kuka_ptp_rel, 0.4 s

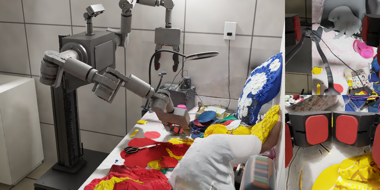R joints -20 90 145 26 -19 45 -90, 566 33 6, 8 62 -78, 99 -13 0, 1. L joints -79 108 -79 90 -21 83 -84, 354 436 289, -1 -3 -100, 100 3 -1, 106. Camera 939 -1679 890, -32 88 -34, 94 34 0

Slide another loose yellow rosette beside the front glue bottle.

R: PTP_REL {A1 0.87, A2 -1.89, A3 -0.18, A4 3.95, A5 -0.08, A6 -2.53, A7 0.32}
R: GRIP(0.0)
